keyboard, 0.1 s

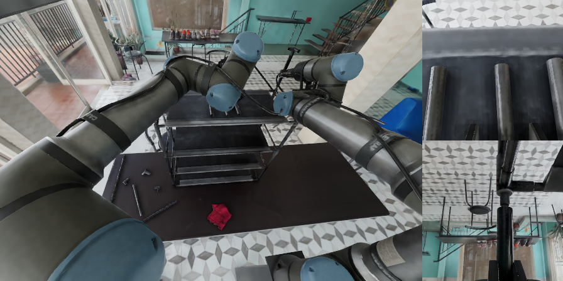R 365 312 704, -14 51 85, -99 1 -17, 15. L 81 390 561, -5 87 50, 99 0 11, 47. Camera 952, 5 76 65, 100 -6 0

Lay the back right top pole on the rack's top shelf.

R> r3 x14 L> r3 s1 x1
